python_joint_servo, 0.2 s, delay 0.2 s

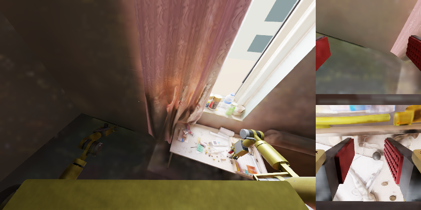R joints -80 69 -93 62 23 -72 -78, 389 -651 29, 0 0 -100, -94 33 0, 36. L joints -80 -91 106 -101 19 44 -22, 575 408 188, 76 -2 -65, 0 -100 2, 83. Torso joints 402. Base. Camera 58 0 973, 71 0 -70, 0 -100 1
right.servo_j([-1.395, 1.200, -1.631, 1.078, 0.400, -1.265, -1.364])
right.gripper.move(0.036)
left.servo_j([-1.389, -1.593, 1.842, -1.764, 0.334, 0.765, -0.382])
left.gripper.move(0.083)
torso.move(0.402)
base.move(0.000, 0.000, 0.000)

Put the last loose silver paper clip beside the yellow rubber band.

right.servo_j([-1.382, 1.202, -1.636, 1.024, 0.404, -1.225, -1.378])
right.gripper.move(0.037)
